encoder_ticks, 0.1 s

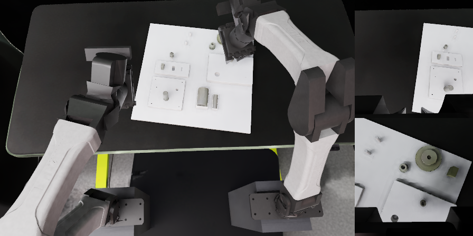R joints 14 122 102 -49 0 1, 442 -138 79, 35 8 -93, 23 -97 0, 33. L joints -17 66 53 -34 -12 -11, 295 188 160, 70 1 -71, -1 -100 -2, 25. Camera -8 54 786, 35 -1 -94, -4 -100 0
2210,3431,3205,1491,2050,2059,33,1851,2800,2652,1665,1908,1918,25

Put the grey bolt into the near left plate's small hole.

2193,3420,3204,1504,2042,2050,33,1851,2800,2652,1665,1908,1918,25
